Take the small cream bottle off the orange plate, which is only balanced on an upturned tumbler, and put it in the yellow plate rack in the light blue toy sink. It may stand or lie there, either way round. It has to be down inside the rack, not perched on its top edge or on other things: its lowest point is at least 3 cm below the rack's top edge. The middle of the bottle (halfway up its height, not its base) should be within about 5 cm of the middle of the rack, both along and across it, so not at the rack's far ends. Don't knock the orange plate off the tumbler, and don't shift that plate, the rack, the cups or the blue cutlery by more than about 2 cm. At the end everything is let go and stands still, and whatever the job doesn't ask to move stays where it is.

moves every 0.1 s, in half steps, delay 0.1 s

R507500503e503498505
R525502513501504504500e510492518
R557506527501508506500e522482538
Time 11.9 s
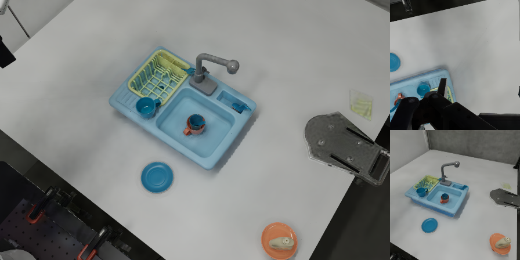C566 R408634351485597519437476574088e372570228

R599510543504514509500e540474565
R642518557505518513500e560466594
R684532563505522515500e583464618
R724552561504526518500e605466638
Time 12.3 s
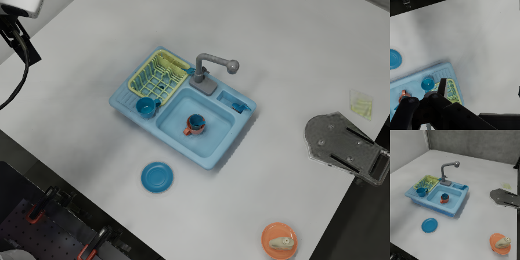C566 R425637355484596523445472579088e378567236

R759576550503532516500e628476650
R693560538502522512500e601486616
R714580520500526510500e616500617
R742598494499530506500e628516617
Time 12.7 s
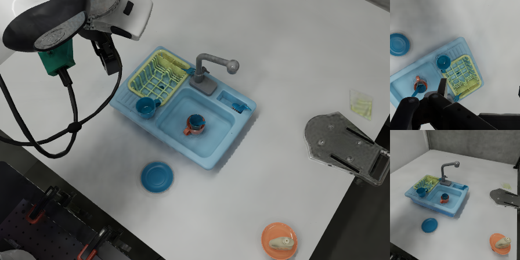C566 R459648358482595526460469586088e392564253

R690574492501524504500e601516588
R726604458498528502500e621530594
R754634424494534499500e637548595
R698604440495526497500e611542573
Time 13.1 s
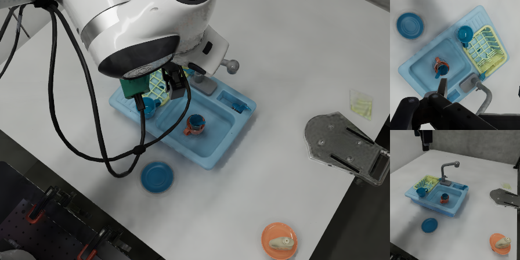C566 R491663351485595527475470592088e408567265

R719632401491528498500e629560572
R726652365487528495500e640578568
R673616396489522494500e608564550
R680636360484522493500e617580546
